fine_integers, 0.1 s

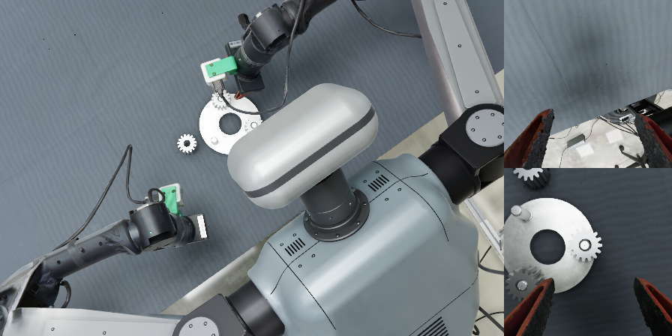R 391 -67 101, 12 33 -94, 95 -31 1, 60. L 186 198 114, -7 -13 -99, -40 -90 14, 62. Camera 53 138 1361, 13 -10 -99, -59 -81 0
39078,-6665,10130,-23572,-17052,-4312,6009,18615,19790,11370,29355,-6277,-591,6194

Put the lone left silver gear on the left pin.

39254,-13405,11006,-23796,-16836,-4263,6130,24194,16232,11490,28085,-9829,824,6112
